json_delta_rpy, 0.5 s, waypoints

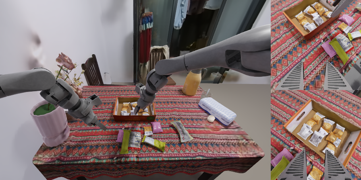R 596 -11 118, 30 21 -93, 59 -81 1, 63. L 466 225 131, 27 -23 -94, -65 -76 0, 70. Base. Camera 49 23 677, 82 -1 -57, -1 -100 0

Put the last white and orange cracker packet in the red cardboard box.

{"right": {"position": {"x": -57.1, "y": -49.2, "z": -8.5}, "rotation": {"roll": -2.4, "pitch": 4.1, "yaw": 35.1}, "grip": 0.65}, "left": {"position": {"x": 0.0, "y": 0.0, "z": 0.2}}}
